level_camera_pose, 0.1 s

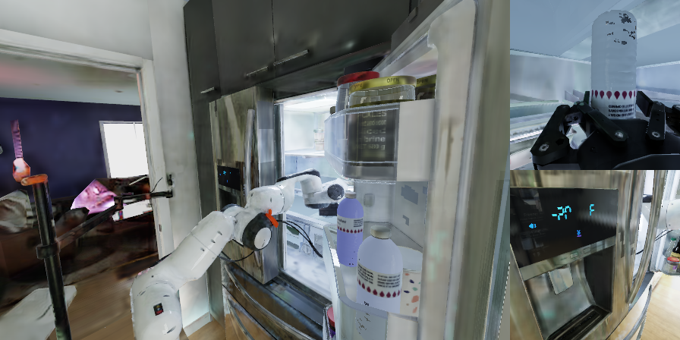R 396 349 1163, 21 33 92, -97 1 22, 76. Camera 661, -1 15 99, 100 4 0
R599587541521533592403501522076

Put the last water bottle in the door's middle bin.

R600587541521533592403499522076
